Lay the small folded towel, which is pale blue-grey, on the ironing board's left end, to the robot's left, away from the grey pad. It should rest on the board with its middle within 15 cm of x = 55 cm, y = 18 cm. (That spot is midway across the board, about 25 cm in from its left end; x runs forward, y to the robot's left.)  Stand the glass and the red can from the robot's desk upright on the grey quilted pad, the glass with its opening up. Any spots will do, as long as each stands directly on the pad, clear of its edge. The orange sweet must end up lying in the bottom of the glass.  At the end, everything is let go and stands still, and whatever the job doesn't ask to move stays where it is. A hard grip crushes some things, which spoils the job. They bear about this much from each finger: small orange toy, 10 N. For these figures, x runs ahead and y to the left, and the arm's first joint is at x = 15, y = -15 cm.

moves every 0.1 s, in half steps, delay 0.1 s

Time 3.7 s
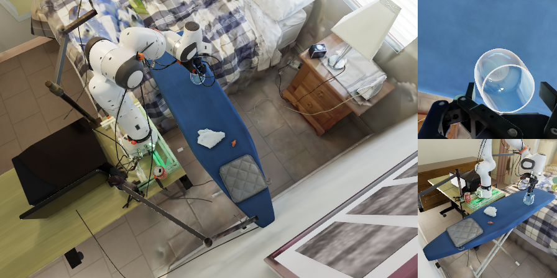C573 R482802447500600500428500570087e420674368

R501524504
R499526504
R499522504
R499516504
R499510504500506500500
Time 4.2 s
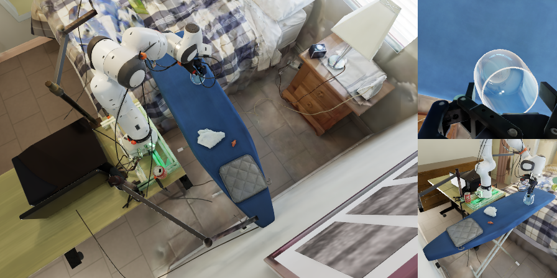C573 R482805447500600500428500569087e421674369

R499508504500506500500
R498506502500506500500
R498508502500506500500
R498506502
R498506502
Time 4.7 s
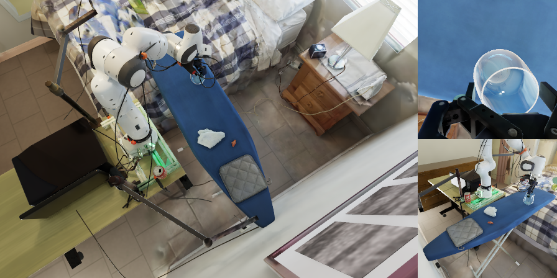C573 R482806447500600500429500570087e421674369

R498504502
hold
hold
hold
hold
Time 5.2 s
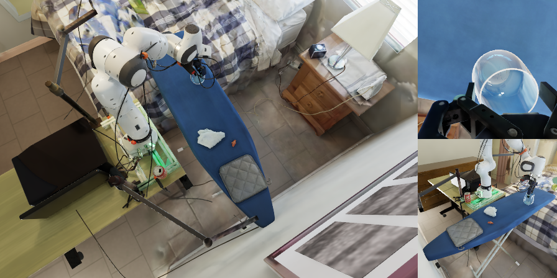C573 R482806447500600500430500571087e422674370

R502498500500500500460
R500498500500500500460
R500498500500500500460
R500498500500500500460
R500498500500500500460
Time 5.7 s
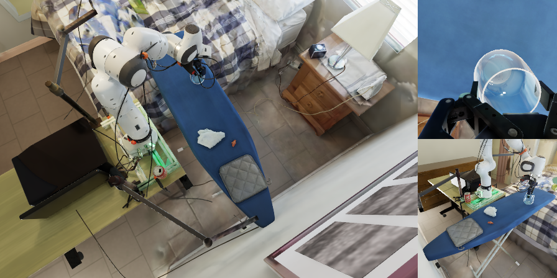C573 R482806447500600500430500571078e422674370

R500498500500500500460
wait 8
R500484500
R500470500
R506446487500504500490
R510422474498506500490
R524414437498510502490
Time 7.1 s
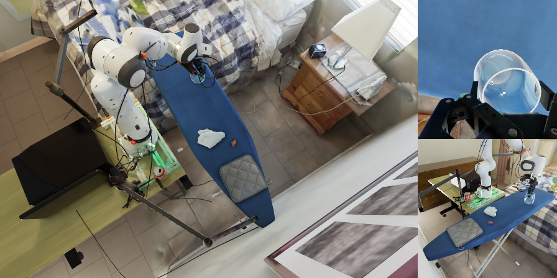C573 R483804447501600501430500572078e421674368

R535412409498514502490
R550428376501518504490
R554446355503520506490
R554466343503520506490
R552480341503522506490
